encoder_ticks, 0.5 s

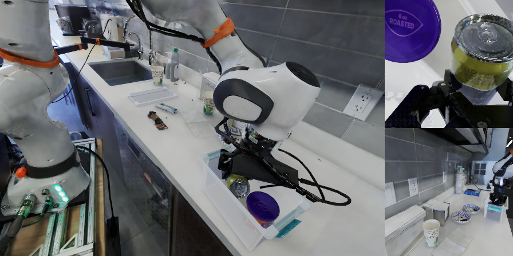R joints -19 14 -9 -124 15 129 -99, 478 -225 91, -4 19 -98, -86 49 13, 58. Camera 188 -511 514, 36 74 -56, 92 -38 9
1827,2207,1943,640,2220,3521,922,58

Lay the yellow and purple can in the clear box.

1786,2247,1959,642,2326,3549,815,18
